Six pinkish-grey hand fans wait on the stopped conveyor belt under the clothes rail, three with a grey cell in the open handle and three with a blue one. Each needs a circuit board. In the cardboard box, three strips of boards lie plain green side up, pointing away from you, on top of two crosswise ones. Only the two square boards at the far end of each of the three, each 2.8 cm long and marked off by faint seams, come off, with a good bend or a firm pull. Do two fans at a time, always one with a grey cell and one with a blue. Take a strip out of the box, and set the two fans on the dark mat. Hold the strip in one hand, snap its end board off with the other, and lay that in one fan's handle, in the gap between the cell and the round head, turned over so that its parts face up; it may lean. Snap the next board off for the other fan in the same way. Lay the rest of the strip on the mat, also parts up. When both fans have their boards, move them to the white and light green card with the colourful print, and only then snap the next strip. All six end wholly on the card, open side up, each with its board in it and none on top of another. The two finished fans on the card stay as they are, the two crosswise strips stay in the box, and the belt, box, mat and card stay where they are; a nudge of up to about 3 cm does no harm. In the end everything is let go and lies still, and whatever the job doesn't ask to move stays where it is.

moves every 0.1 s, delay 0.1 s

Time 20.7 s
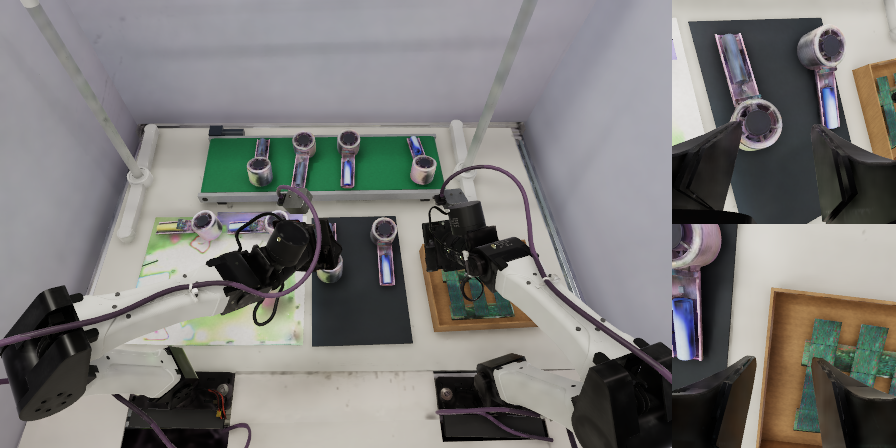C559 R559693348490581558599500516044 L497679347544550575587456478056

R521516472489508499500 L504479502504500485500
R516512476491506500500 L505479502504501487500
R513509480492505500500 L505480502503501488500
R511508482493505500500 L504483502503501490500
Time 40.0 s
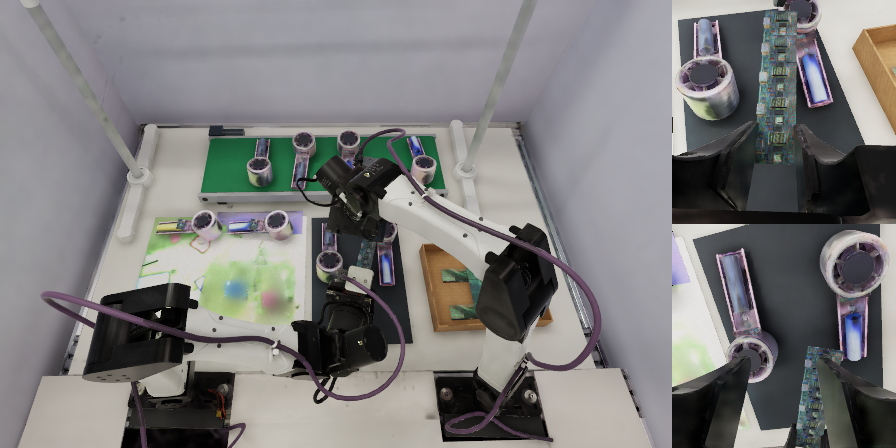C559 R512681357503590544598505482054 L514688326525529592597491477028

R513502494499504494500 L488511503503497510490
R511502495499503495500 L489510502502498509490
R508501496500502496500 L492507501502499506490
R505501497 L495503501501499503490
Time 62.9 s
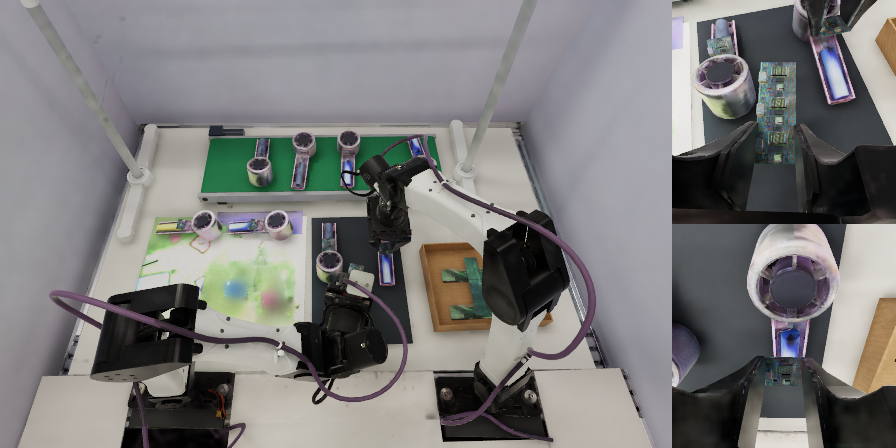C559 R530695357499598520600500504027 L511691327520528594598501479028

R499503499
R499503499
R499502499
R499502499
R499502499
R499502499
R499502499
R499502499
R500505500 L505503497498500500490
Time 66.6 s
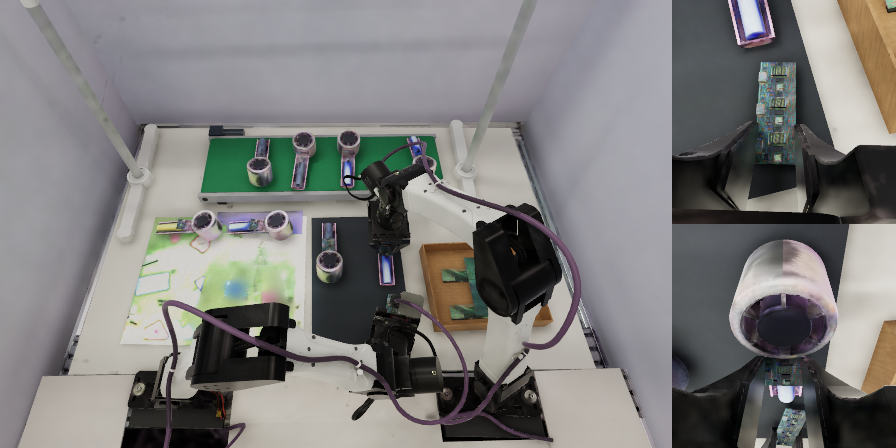C559 R531703359500598520600500502027 L533707317519543588598501479028

L500502501
L500504501
L500505501
L499507501
R500499500500501500514 L498505501500499501514
R500499500500501500505 L498504501500499501506
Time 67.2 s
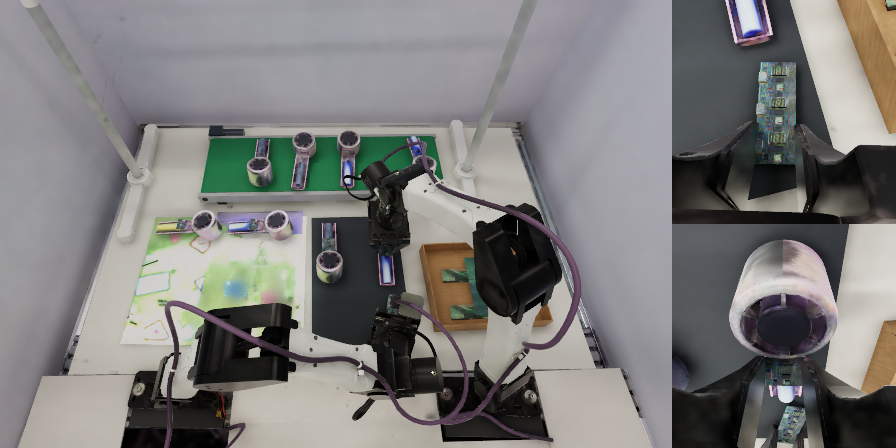C559 R531703359500598520600500502027 L534708317519543588598500479028

L497503501500500501505
L498502500
L497502500
L497502501
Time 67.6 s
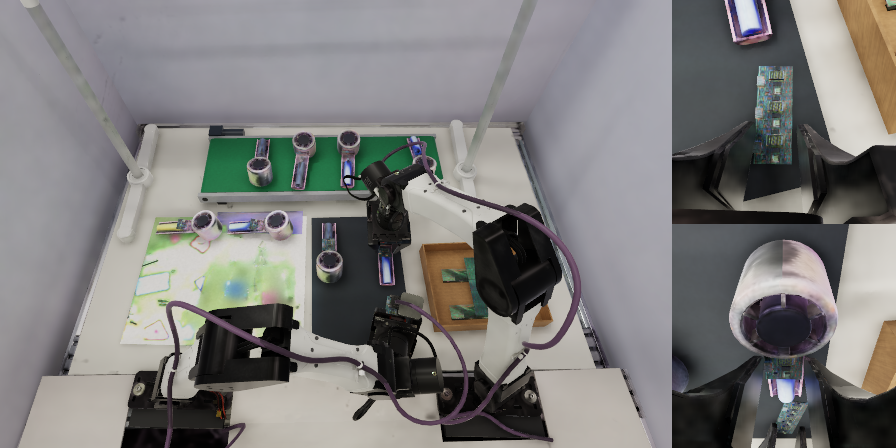C559 R531703359500598520600500502032 L534708317519543588598500479033

L497502501
R500499500500500500522 L497502501500500502517
R500499500500500500522 L497502500500500502517
R500499500500500500517 L497502500500500502513
L497502500
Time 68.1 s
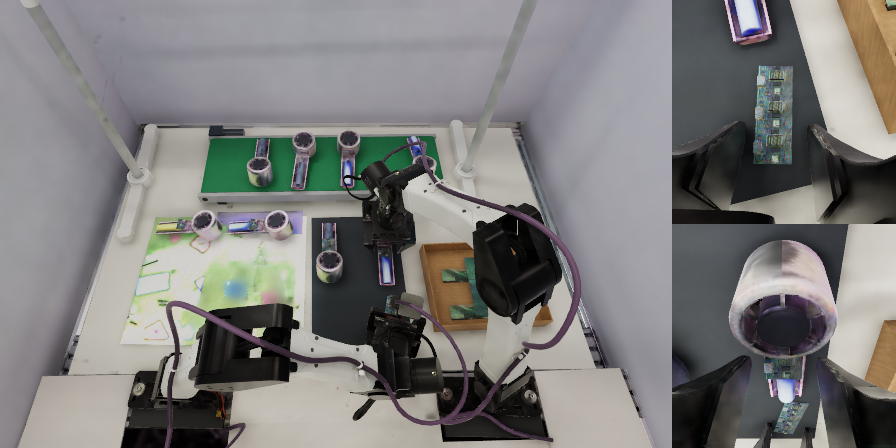C559 R531703359500598520600500501053 L534708317519543588598500479049

L497502500
L497502500
L497502500
R500495500 L498497500
R500491499 L498492500
R499482498 L497479500
R499473497 L496466501
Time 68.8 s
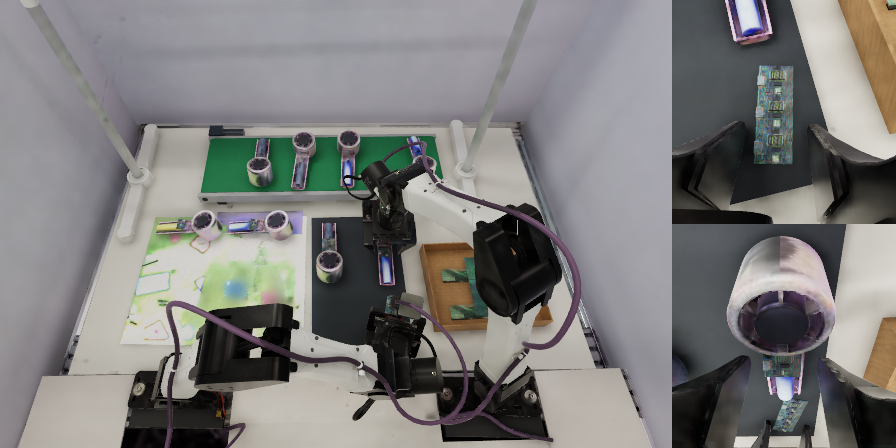C559 R531703359501598519600499501054 L534708317519543588598500479050

R499472499506497502500 L482462500496501501500
R501474500510495503500 L472458500493502499500
R502478501512494503500 L469460501492503496500
R502485502514491503500 L462471504491504498529
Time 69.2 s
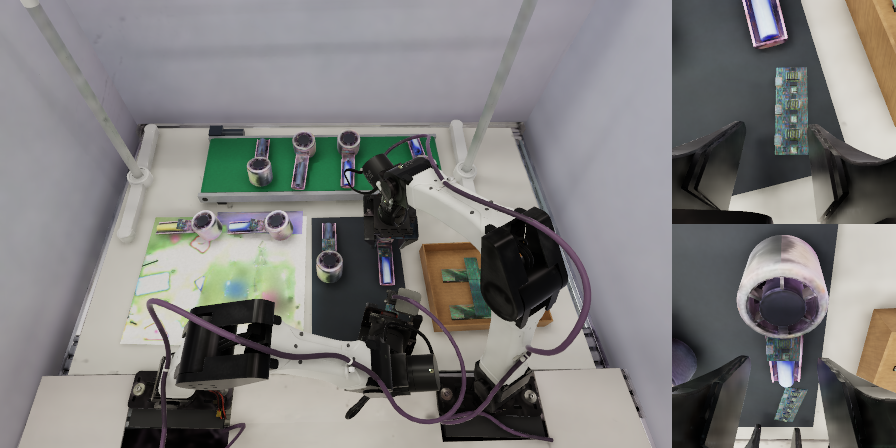C559 R531697359499597523600500501054 L529702316519547586597502477050

R500493504515489502500 L458483510490504500529
R499498506517488502500 L455490514489504501522
R497498507515489502500 L470491511491503499500
R496495510516489503525 L477487515491504497500
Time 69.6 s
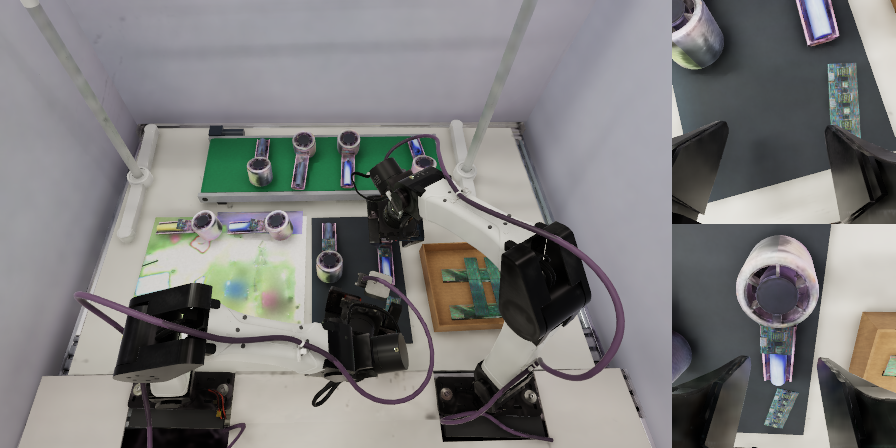C559 R533695358496594534600501508054 L513697319519557580597503475078

R495492512518489503525 L480487520490505496500
R496493511519488503518 L471489527489505498500
R496493510516489503500 L478488523492505497500
R495492512518489503500 L487487525492506496500
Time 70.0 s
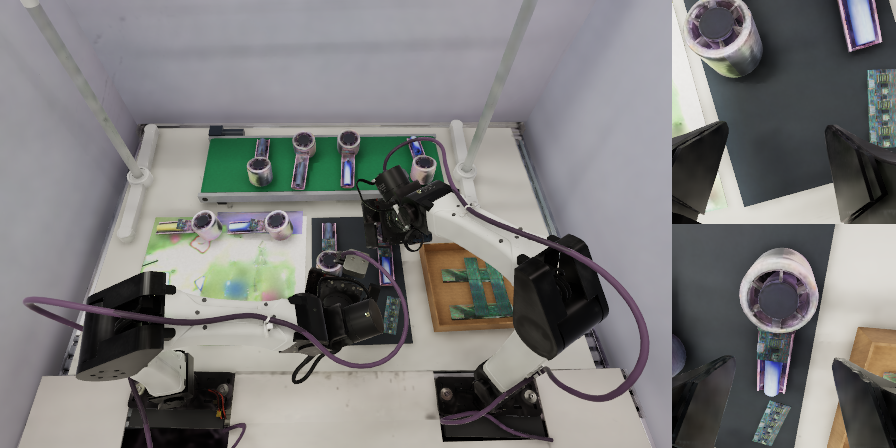C559 R533694359492590543599502515078 L505695325519564575597501474078

R495492513518489503500 L493490526492508496500
R496494511518489503500 L493491530491507497500
R495492511517489503500 L493488531492506496500
R494491511514491503500 L502486519495507495500
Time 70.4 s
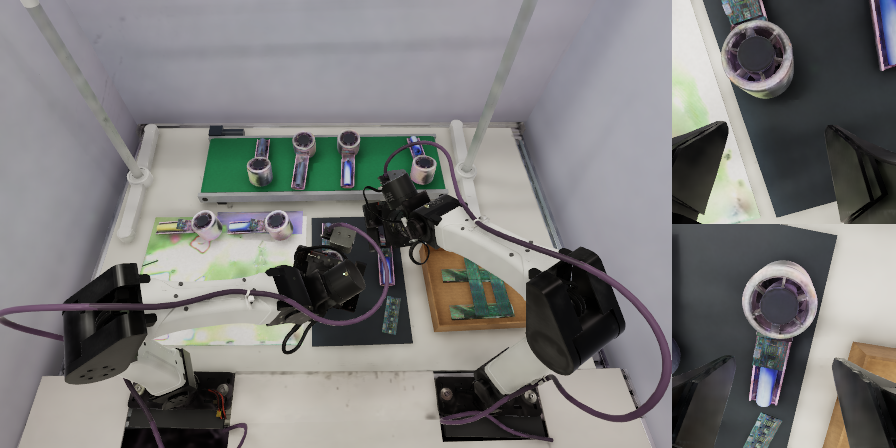C559 R534694360486584553597501523078 L498696335519572566596501472078

R494491511515491503500 L508482516497507494500
R495492510515491503500 L511480515498506493500
R496493508515491503500 L509479519499504493500
R496491509514491503500 L506481519499503494500
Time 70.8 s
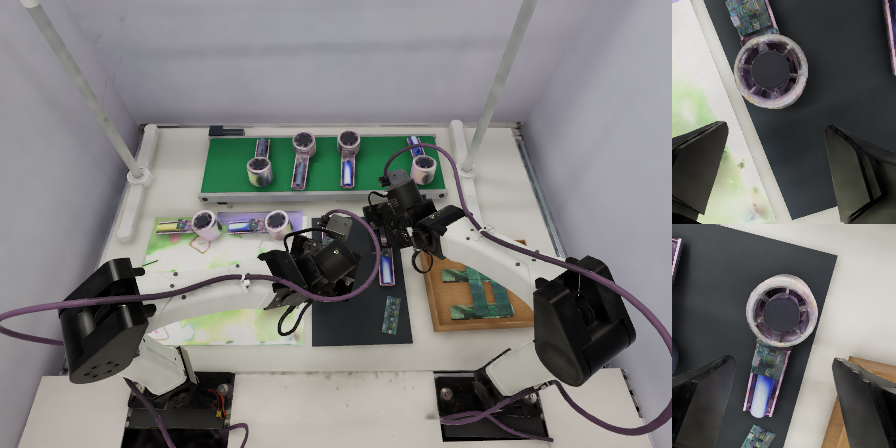C559 R533694361483579559596500528078 L497695338522575562595499468078

R494490510514492503500 L506484516500503495500
R494491509513492503500 L507485514500503495500
R494491510517489504500 L508487511501502495500
R495490511522486505500 L508487509501502495500
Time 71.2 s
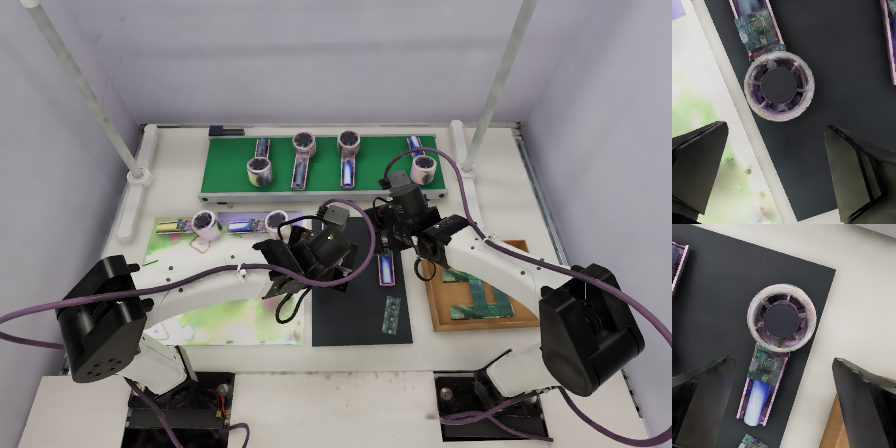C559 R533693363479573565594498533078 L497694341524577560594497467078

R495488511523485506500 L509488508501501496500
R493485513523486506500 L509487508502501496500
R489481514519488506500 L508487509502500496500
R488482512515491505500 L507487508502500495500
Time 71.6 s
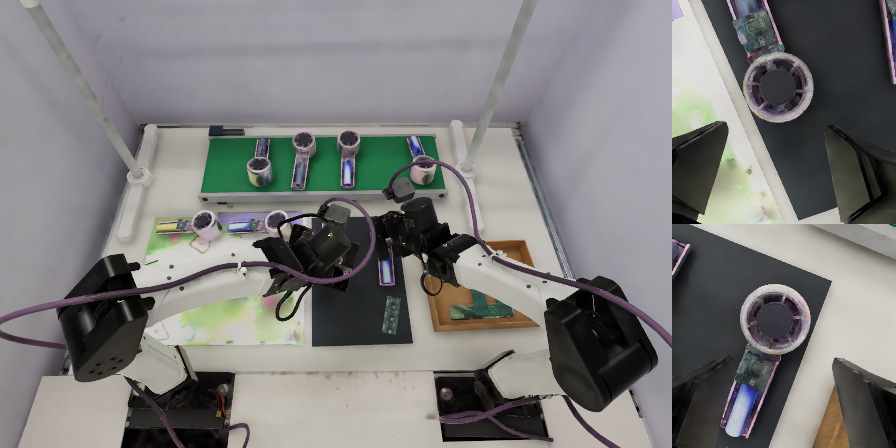C559 R535694363472563573592494540078 L497694341524577559594497466078

R490485509511493504500 L507489507502500495500
R492488505508494503500 L505492505502500496500
R494492503506495503500 L505494503502500497500
R495493502505495503500 L504494503502500497500
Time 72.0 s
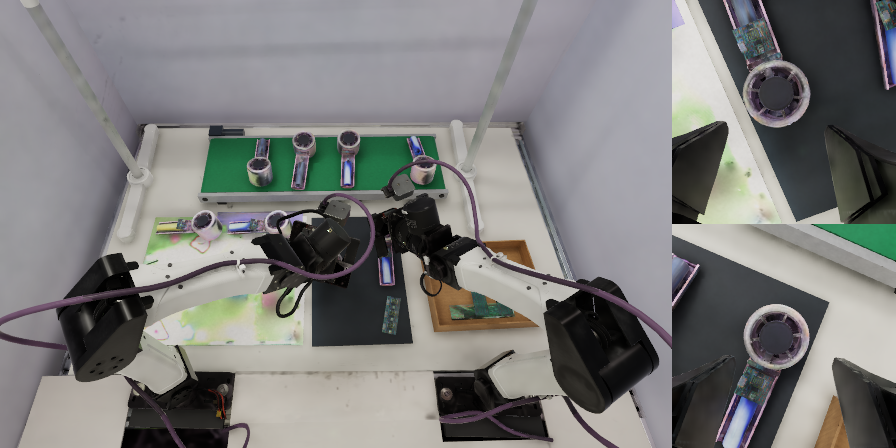C559 R533691365470559575591494542078 L498692342525577559594495466078

R495493502505496503500 L504494503
R496493502504497502500 L503495502
R496495502503498501500 L501496501
R498498501 L500497500
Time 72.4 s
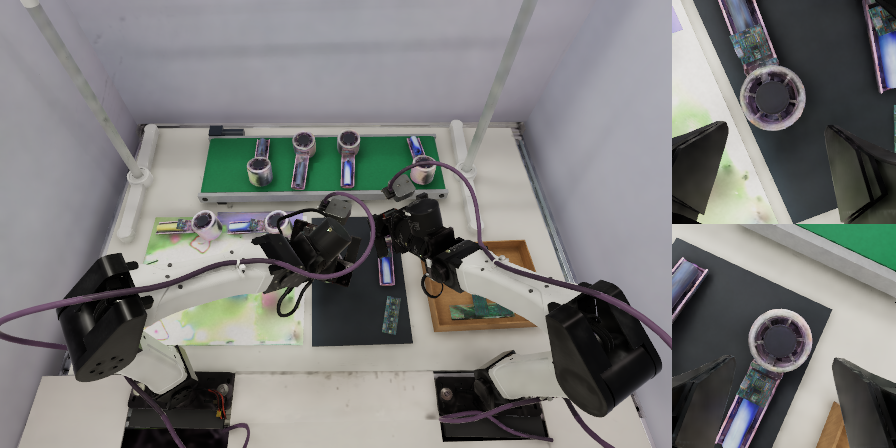C559 R532690365466556576589494545078 L499692343527576560594494466078

L500498500
R500502499
R501503499
R501502499
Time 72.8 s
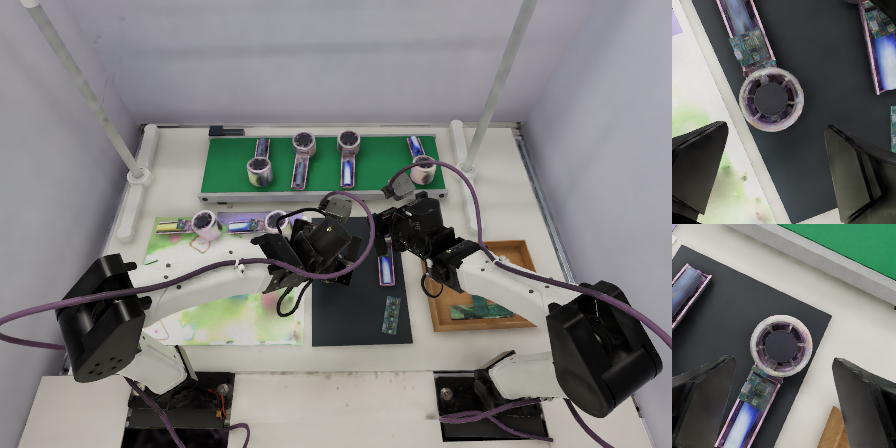C559 R532689366465554576589493545078 L499691343527575560594493466078

R501502499
R501502499
R501502499
R500502499
R501502499
R498509504 L500508503
R495516509 L500516506500499501500
R493524513 L502524510
R491526516 L501532511
R491520517 L500539509498500504500
R491512516503501502500 L498538506497500504500
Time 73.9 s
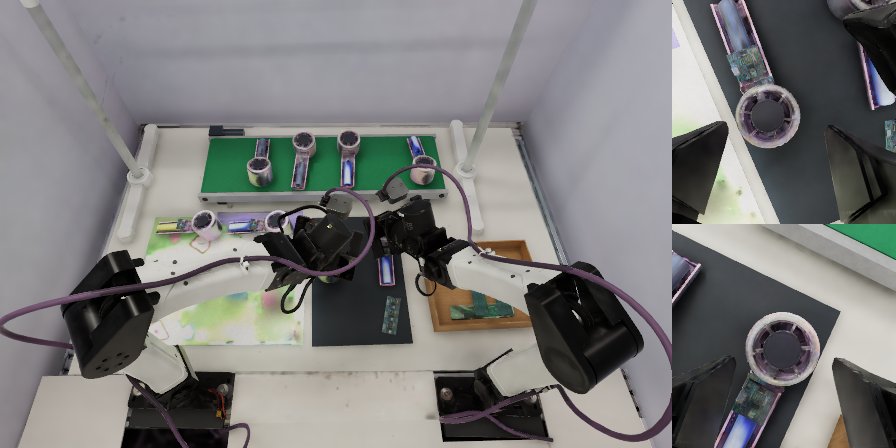C559 R531698368466558574589493546078 L501694347528573562594492467078

R492507515504501503500 L498533503497501503500
R494503512504501503500 L497527501498501503500
R494502512504501503500 L496526500498501503500
R495503510503501502500 L496527499497501504500
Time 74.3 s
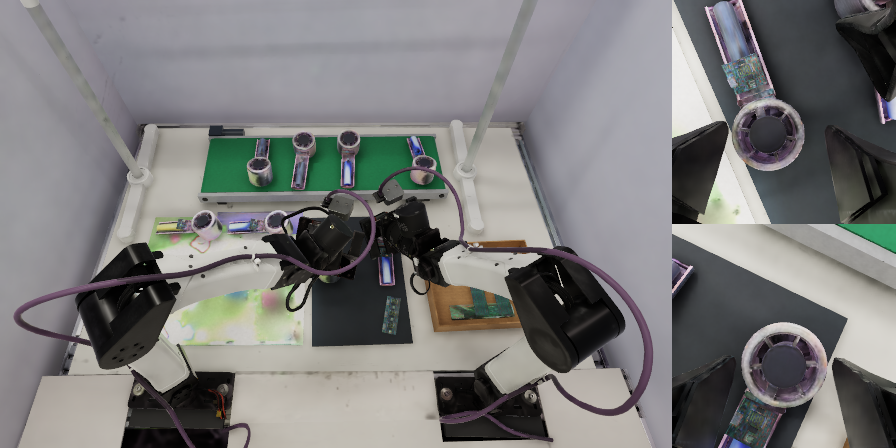C559 R530701370466557575589493545078 L502697349529572563594491467078

R495506509 L495528499497501504500
R496508509 L494529499496501505500
R496507509 L494528498496501504500
R496503509 L494526497497501504500
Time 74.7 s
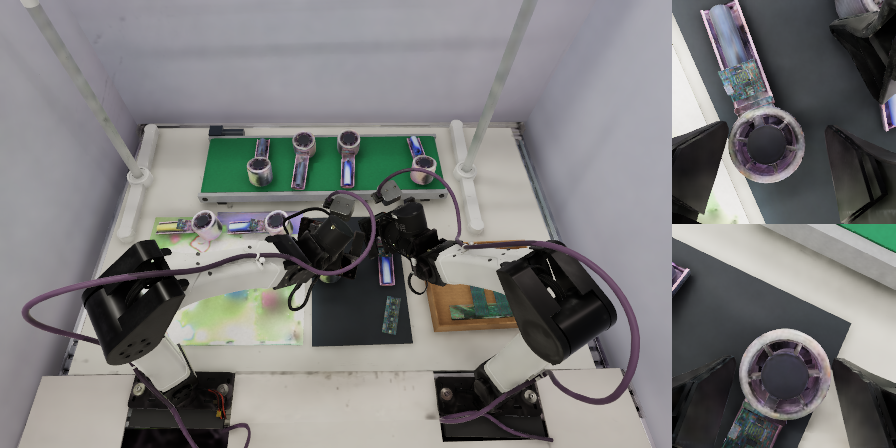C559 R529703371466557575589493545078 L502699350529572563594491467078

R496500508502501502500 L494523496497501504500
R497497507502501502500 L493522494497501504500
R497497507502501502500 L493521494496501505500
R497497507 L493521494496500505500
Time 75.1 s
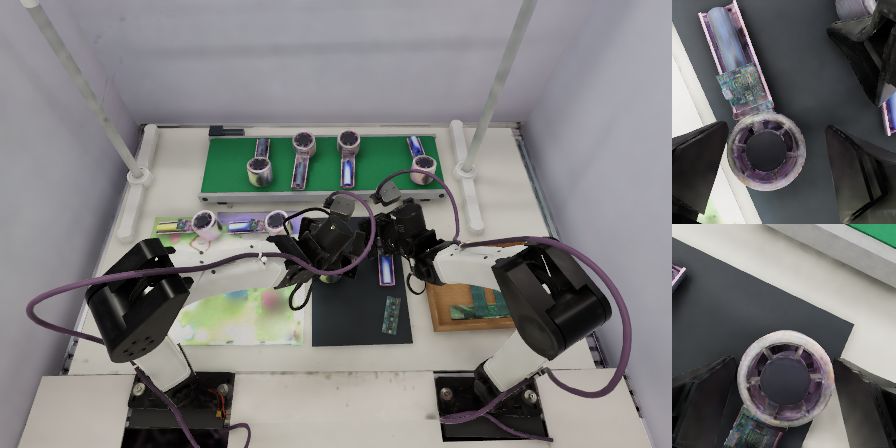C559 R529705372466557575589494545078 L503700351529572563594491467078

R497497507 L493521494496501505500
R497497506 L493519494496500504500
R498497505 L494513495497500503500
R498495505 L498504498
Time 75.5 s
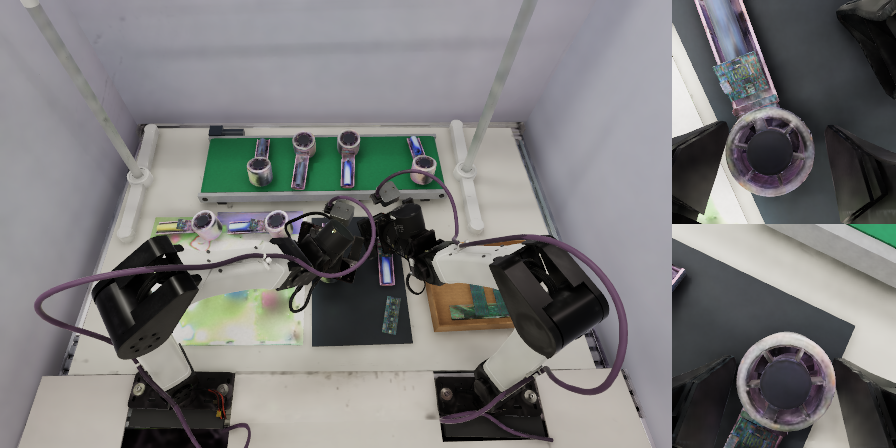C559 R529705372466557575589494545078 L501705350527575561594494467078

R498495504
R499496504
R500498502
hold
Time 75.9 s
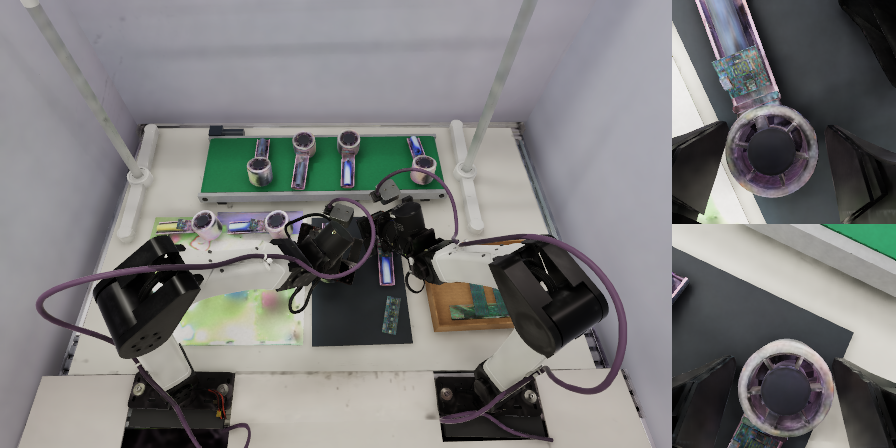C559 R528704373465555576589494545078 L501706349526575560594494467078

hold
hold
hold
R501501499500500499474 L500499500500500500473
R501501499500500499474 L500499500500500500473
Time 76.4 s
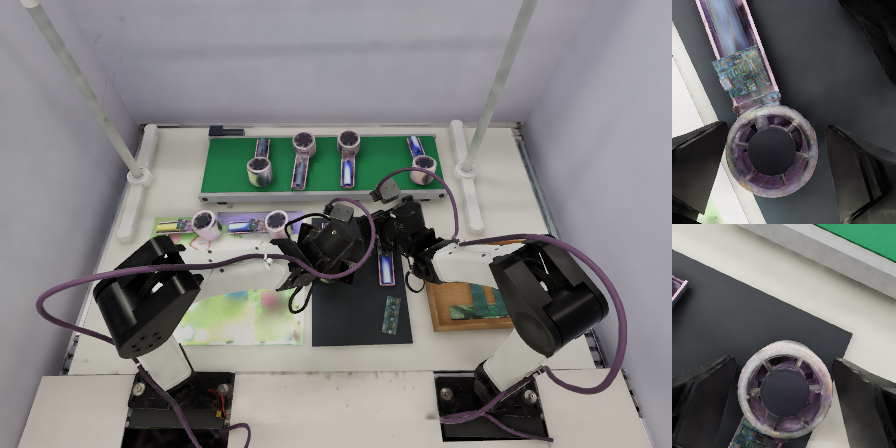C559 R528704373465555576589494545072 L501706349526575560594494467073

R500501499500500499480 L500499500500500500480
R500501499500500499494 L500499500500500500494
R500501499500500500494 L500499500500500500494
R500501499500500500494 L500499500500500500494
R500501499500500500504 L500493500500500500460
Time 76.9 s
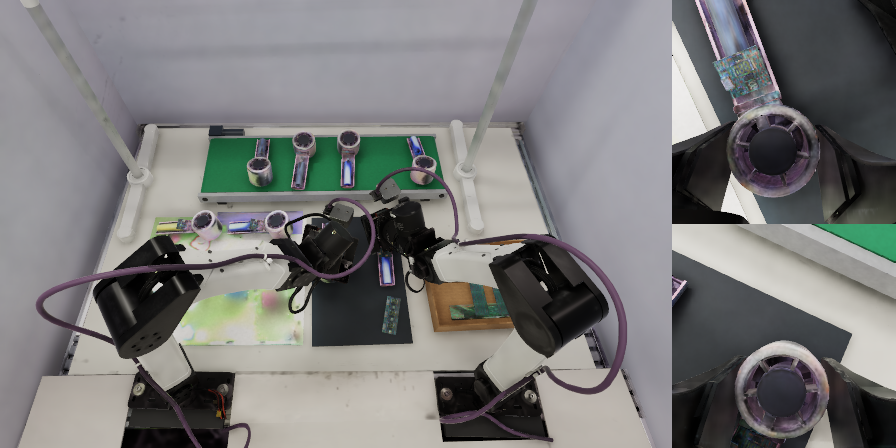C559 R528704373466555576589494545059 L501706349526575560594494467059

L499488499
R500495499500500500490 L493475494
R501489498 L487463489
R501488498 L488461489
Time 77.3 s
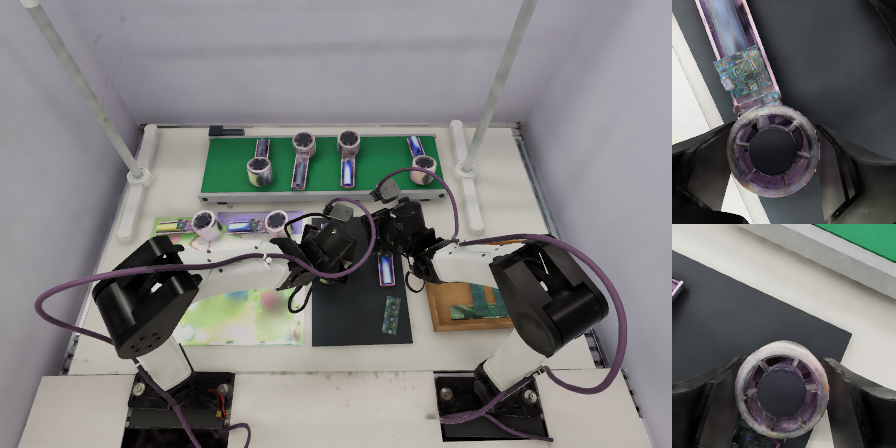C559 R528704373466555576589494545059 L498704348524578558594496467059

R494484494 L486457487503499497490
R486479490 L482460485503499497490
R480475488 L477461480502498498490
R480475490 L480469483502498498490
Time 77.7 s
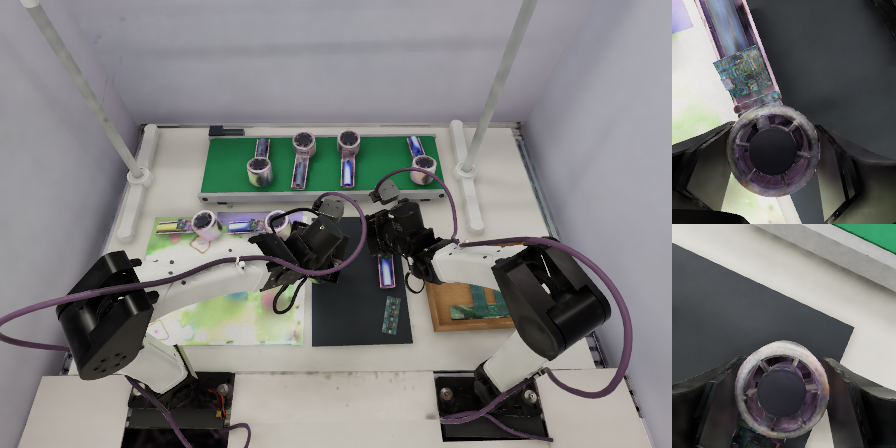C559 R526703371466557575589493545059 L493692344526576560594494467059

R476478489502501502490 L476475480
R471483486502502502490 L472480478500497501490
R463485481 L467479475500497502490
R468486484 L472481479501497502490
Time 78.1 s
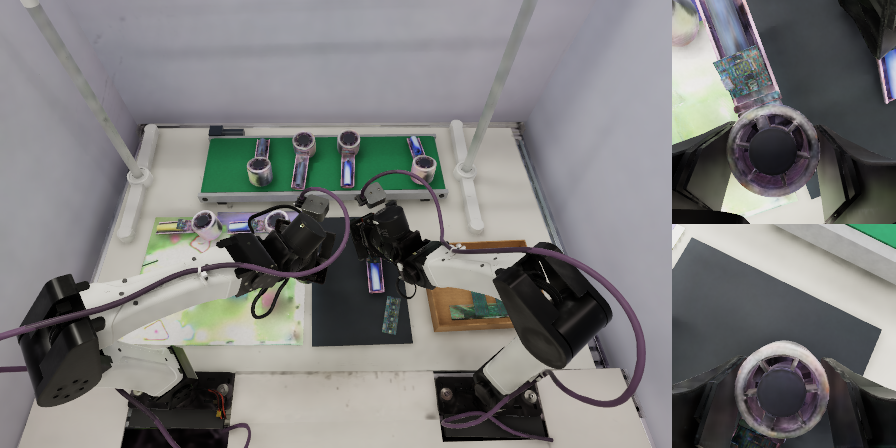C559 R519700367465557575588493546059 L488685340526576560595492468059

R469489487501503502490 L470487480501497502490
R470493488501504501490 L466496480501497503490
R465495486500504500490 L461500479501498503490
R470496486 L467499484501498502490
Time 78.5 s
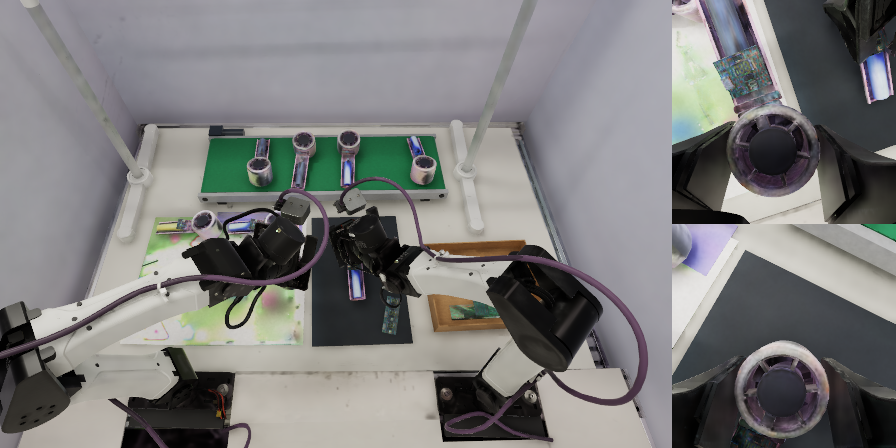C559 R507698362464555575588493547059 L479680334526576560595492470059

R470494490500503500490 L466503487502498502490
R469493494500504500490 L463510489501497502490
R462491495501504500490 L455518487501498503490
R468493494500503500490 L464514489
